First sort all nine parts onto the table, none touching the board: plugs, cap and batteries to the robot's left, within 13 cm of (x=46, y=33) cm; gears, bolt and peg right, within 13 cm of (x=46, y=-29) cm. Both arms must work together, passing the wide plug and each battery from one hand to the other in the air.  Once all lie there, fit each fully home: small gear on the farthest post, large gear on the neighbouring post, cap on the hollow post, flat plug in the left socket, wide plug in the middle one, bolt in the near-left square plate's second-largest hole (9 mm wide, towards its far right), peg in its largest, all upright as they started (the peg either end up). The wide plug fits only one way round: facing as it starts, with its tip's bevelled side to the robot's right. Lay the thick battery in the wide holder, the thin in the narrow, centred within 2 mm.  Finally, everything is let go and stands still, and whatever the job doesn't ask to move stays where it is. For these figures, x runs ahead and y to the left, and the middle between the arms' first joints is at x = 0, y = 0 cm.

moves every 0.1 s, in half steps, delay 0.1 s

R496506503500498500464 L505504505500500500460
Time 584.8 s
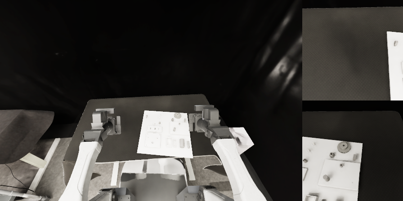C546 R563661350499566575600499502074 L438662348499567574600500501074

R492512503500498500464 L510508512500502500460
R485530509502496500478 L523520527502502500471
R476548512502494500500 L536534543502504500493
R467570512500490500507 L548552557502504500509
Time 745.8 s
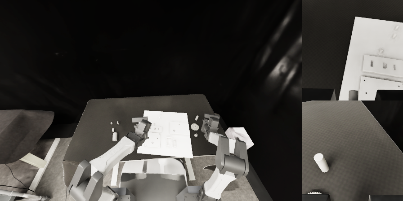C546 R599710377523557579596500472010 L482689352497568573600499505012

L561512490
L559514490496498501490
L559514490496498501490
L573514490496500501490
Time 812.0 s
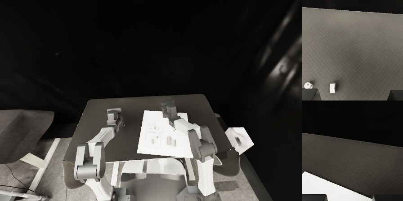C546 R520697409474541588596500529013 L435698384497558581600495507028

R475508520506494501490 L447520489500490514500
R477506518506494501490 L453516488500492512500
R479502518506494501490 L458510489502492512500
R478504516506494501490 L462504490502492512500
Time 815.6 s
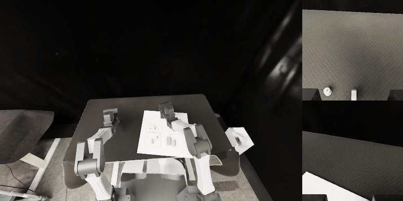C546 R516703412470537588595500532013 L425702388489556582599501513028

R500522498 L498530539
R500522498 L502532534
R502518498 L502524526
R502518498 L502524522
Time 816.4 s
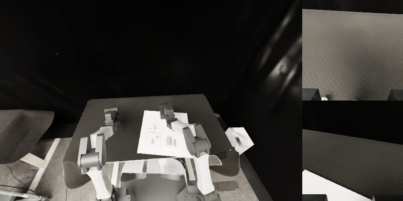C546 R515705412470537588595500532013 L424706392488555583599501514028

R500514500 L504534510494496499500
R500514500 L503534508493498497500
R500512500 L503530508493498497500
R500512502 L506528509
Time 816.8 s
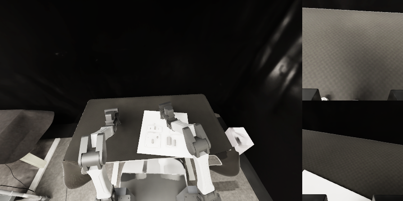C546 R515706412470537588595500532013 L424707392488556582599501514028

R500512502 L506526509
R500512500 L506526509
R500512500 L506524509
R498512500 L506524509
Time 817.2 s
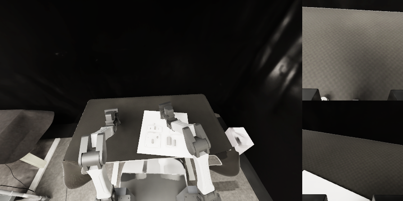C546 R516706413470537588595500532013 L424708392488556582599501514028

R500512500 L505520507
R500512500 L505510503
R500512500
R500512498
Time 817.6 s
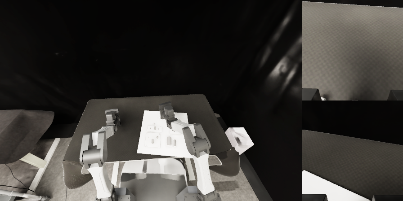C546 R516706413470537588595500532013 L424711393488558581599500515028

R500510498
R500510498
hold
R500488500
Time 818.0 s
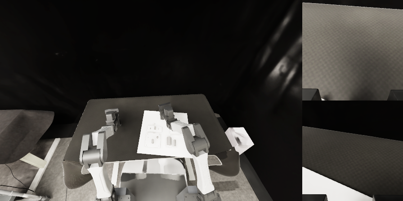C546 R516709413470539587595500532013 L424710393487557581599500516028

R500488500
R500488500
R500490500
R500490500
R502496498498500498490 L502500500500500500486
R501502496495500497490 L500498500500500500486
R501504496493500497490
R501506496491500495490 L498498500500500500496
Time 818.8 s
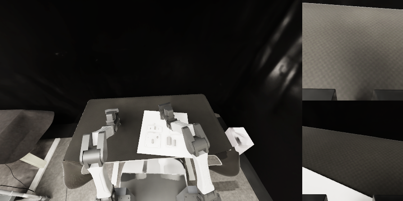C546 R516708413470539587595500532013 L424710393487557581599500516012

R504508497487500494490 L498498500500500500494
R503510495485500494490 L498498500500500500492
R503512495483502495490 L498498500500500500492
R501514496483500493490 L498498500500500500493
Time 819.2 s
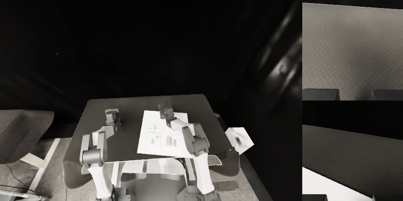C546 R516708413471542586595500532013 L424710393487557581599500516007

R501518496483500493490
R503522495485500494490
R503528495489500496490
R503530495491500497490
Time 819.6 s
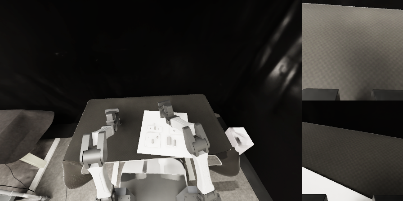C546 R516706413472547584595500532013 L424710393487557581599500516007

R501532494491500497490
R501532494491500497490
R501532494491500497490
R501532496491500497490
R503532495491500497490
R503530495493500497490
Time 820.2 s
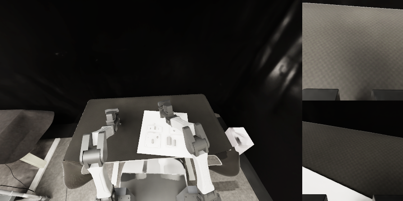C546 R515708413472548583595500532013 L424710393487557581599500516007

R501522494
R501510496
R501506496
R503506495
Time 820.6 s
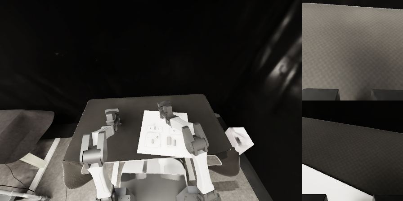C546 R515710413472549582595500532013 L424710393487557581599500516007

R503506495
R503506495
R501506496
R501506496
R504506497
R504506497
R501506496
R501506496
R500494500498502498519 L500496500
R499482504498500498519 L500492500
R497476505498500498518 L500480500
R495466509 L500468500
R494458513507500503500 L500452500
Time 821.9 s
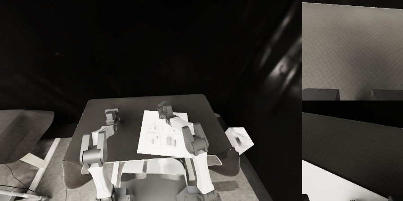C546 R516711412473553580595500532031 L424710393487558581599500516007

R494456513509500503500 L502434498
R494442515509500503500 L513418494
R493430517511500504500 L523410492504502501493
R500414512511502504500 L547416488501504504493
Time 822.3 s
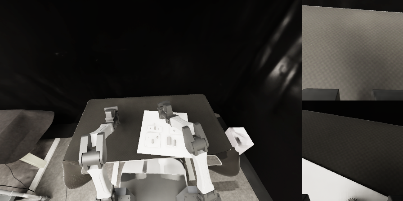C546 R516711411473555579595500532031 L424704393487559580599500515007

R507400507513504504500 L570430480497506505493
R520392499515506504525 L587452473493508505493
R529378493517508505525 L590468466491506506493
R533378490519510505514 L578474468491504506493
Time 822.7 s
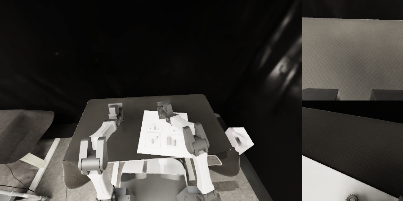C546 R517708409473557578595500532051 L436694392491559580600503509007

R551398479517514505500 L572476470493502505493
R564420473513516504500 L572474471495502505493
R571434466511518502500 L576472471497502507493
R554434483515516504500 L555470478
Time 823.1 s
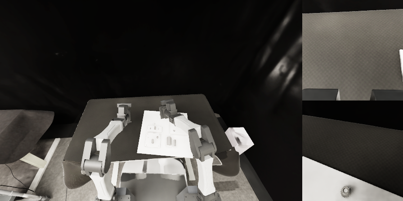C546 R525701403477557579596500528056 L451694388494564576600507503007

R555428480517516503500 L555472478501498504493
R559424476519518505500 L557474480499498504493
R574424467519520505500 L571474478499500506493
R560422486523518506500 L560478482
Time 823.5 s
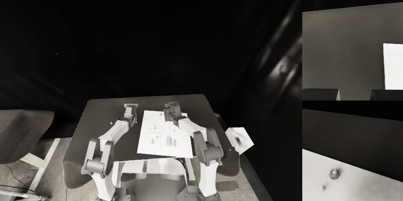C546 R532701397481559578597500524056 L460693386494565575600510500007

R561422490525520506500 L559490480499500504493
R560426486525520506500 L553502479495498505493
R571430474525520504500 L561506477495500507493
R559428488525518504500 L550510483495500505493
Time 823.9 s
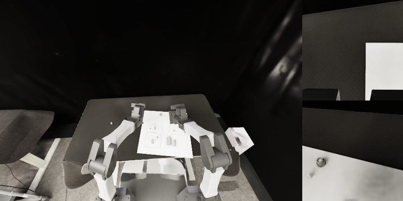C546 R541700389487560579599500516056 L471690383495565576599512496007

R561428492527518504500 L550526481493500505493
R563430487527518504500 L546536482489498508493
R573438473525520504500 L552538481489498508493
R558438486525518502500 L544530482493500505493
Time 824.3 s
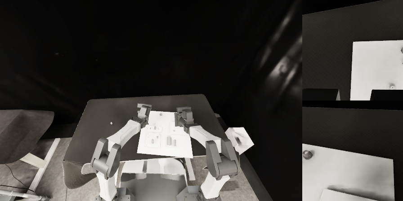C546 R553699382494560580600499508056 L482692381496567574599514493007

R557440488527516502500 L540530483495500505493
R558446486527516502500 L532532486495498505493
R565454477525518502500 L533534490495496507493
R575458475525520502500 L533540488495498505493
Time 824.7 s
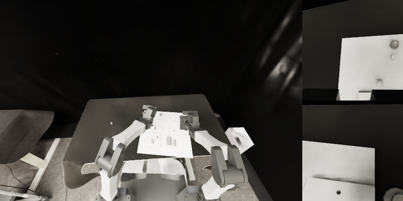C546 R560700376499560580600499501056 L488694379497568573598515491007

R572462480526518500500 L531540489495498505493
R557462486526514500500 L519534491
R548466494526510500500 L511532496
R539464502528508499500 L506530497
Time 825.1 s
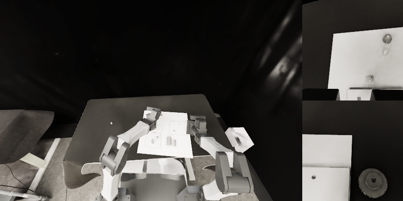C546 R571703368508560579600499491056 L492698378496569572598517489007

R535462504528506499500 L506528497
R526456510528502497500 L506528499
R519452515528500497500 L506530499
R516450520528500497500 L506532499
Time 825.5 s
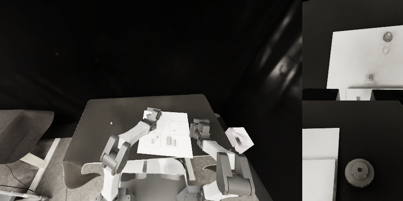C546 R577707364512560579599500486056 L493699378495570571598517490007

R515452518526500496500 L504530499
R515454518526500496500 L506530499
R513454518526498496500 L506530499
R513454516524498496500 L506534499
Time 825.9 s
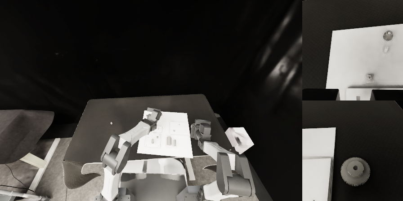C546 R579708363513559579599500484056 L493700378495570571598517490007

R515454516524498496500 L504538499
R511452518524498496500 L504540497
R508452521524498496500 L504538497
R504448524524496496500 L504534497
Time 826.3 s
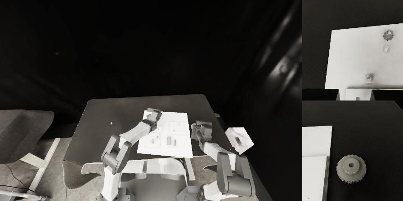C546 R580709362514560579599500483056 L493701378495570571598517490007

R504448524526496496500 L504530497
R504448524523496494500 L504528497
R504450522523496494500 L504526497
R504452522521498494500 L504526497
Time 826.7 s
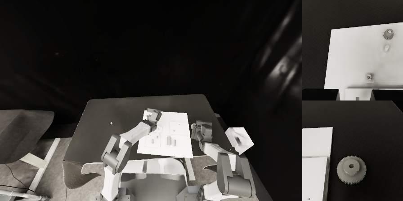C546 R580708363513557581599500484056 L493702378495570571598517490007

R503464518516498497500 L504524497
R502484510508498499500 L504514499
L502504502
L501496504
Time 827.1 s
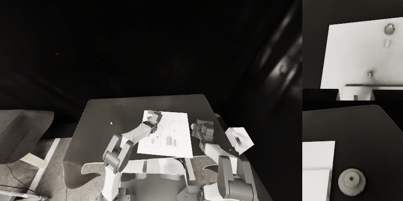C546 R581702365513550586599500485056 L493706377494570571598518491007

R500504498 L500496502
R500506498
R500506498
R500506498
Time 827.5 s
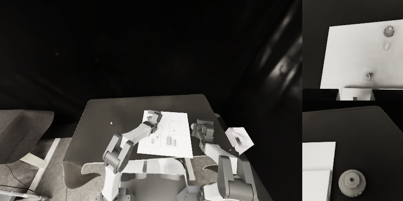C546 R581702366513550586599500485056 L493705378494569572598517491007

R500506498
R500506498
R500506498
R500506498
R500504502 L500502498498502500493
R501502506500502500500 L500506498
R503504516 L500510498
R504504524 L500512498
R504504538 L500514500
R507492554 L502512502
R510482569508500499500 L503512504
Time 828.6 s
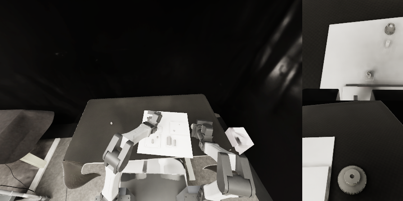C546 R581706366513553584599500485056 L493706377494570571598518491007

R509480576510500498500 L503512504
R508482572512500498500 L505512503
R507484566512500498500 L507512503
R506488558512500498500 L509512503
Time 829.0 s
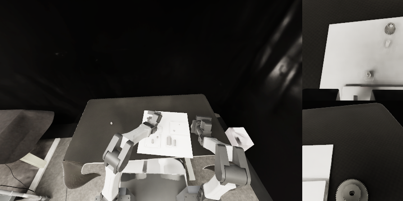C546 R582706375513552584599500485056 L493707377494570571598518491007

R505488554512500498500 L511512504
R503494544510500498500 L513510504
R502498534508500499500 L515512504
R501502528506500499500 L515512504
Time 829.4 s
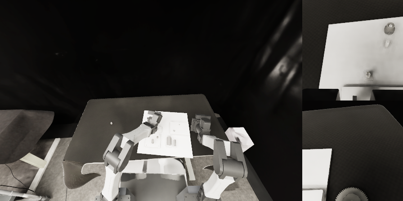C546 R583708379513551585599500485056 L493707377494570572598518491007

R500504524506500499500 L517512503
R500498524506500499500 L515510504
R500498522506500499500 L513510506
R499500520 L512512508
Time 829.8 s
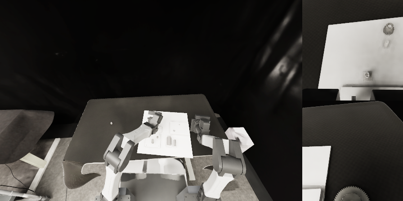C546 R583710379513552584599500485056 L494707377493569572598518491007

R499500520 L512512510
R499502516504500499500 L510512510
R499500516 L510512510
R498498514 L508512511
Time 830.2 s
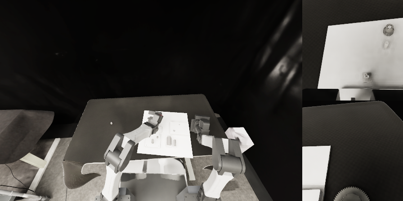C546 R583711380513552585599500485056 L494707378493569572598519492007

R498496514 L506512513
R498496514 L504512513
R499496516 L506510511
R498496514 L508510509498504498493
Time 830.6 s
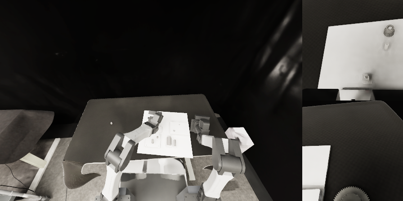C546 R583711380513552585599500485056 L494707378493568573598519492007

R500494514 L508510509498504498493
R502492512 L508512509498506498493
R502492510 L508510509498504498493
R501494508 L507510507
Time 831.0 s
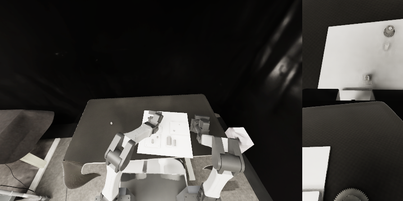C546 R583711381513551585599500485056 L494707379493568573598519492007

R501496504 L507510505
L506508501497504496493
L506508499497504496493
L506506497495504497493
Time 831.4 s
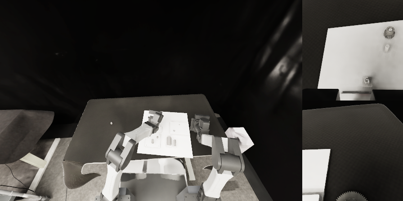C546 R583711382513550585599500485056 L494708380493568573598520492007

L506506497
L505504495
L505504495
L505504495
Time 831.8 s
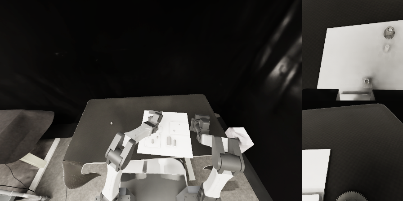C546 R583711382513550585599500485056 L494708380494568573598519491007

L505504495
L503504495
L501504496
L500504498
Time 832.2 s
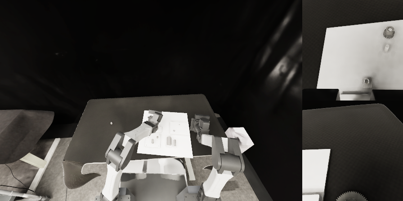C546 R583711382513550585599500485056 L494708380494569572598518491007

L500504498
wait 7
R500500500500500500483 L499502496505500495493
R500498502500500500483 L497502494508502488493
R500498502500500500487 L497504492513502484493
L497504492515504479493
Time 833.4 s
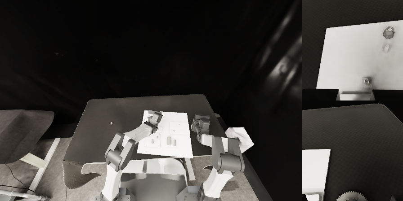C546 R583711382513550586599500485036 L494708380496567574598516491007

R500498502500500500464 L499504492515504479493
R500498502500500500469 L499504492513504480493
R500498500500500500471 L499504492515502479493
R500498500500500500472 L499502492515502479493
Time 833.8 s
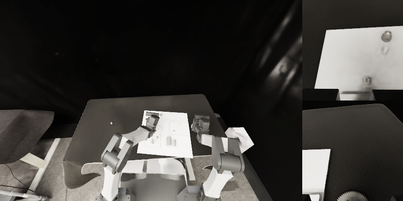C546 R583711382513550586599500485030 L494709380503562578599509490007

R500498500500500500472 L499502492511500484493
L501504492506500489493
L501504492503500491493
L499504492501500492493
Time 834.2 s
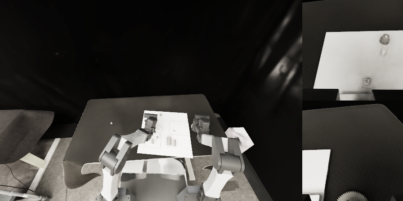C546 R583711382513550586599500485030 L494709380506558582599504489007

L499504492501500492493
L501504492499500494493
L501504492499498494493
L501504492501498494493
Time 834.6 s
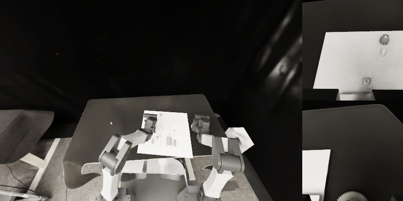C546 R583711382513550586599500485030 L494709380507557582599503489007

L499504492499498494493
L497504492499498494493
L497504492499498494493
L499504492
L499504492
L499504492
L499504492
R500496500 L500494498499498494517
R500492500 L500484502499498494517
R500480500 L500480502501498494516
R500468500 L489466506504494499500
R500450500 L487460506504492501500
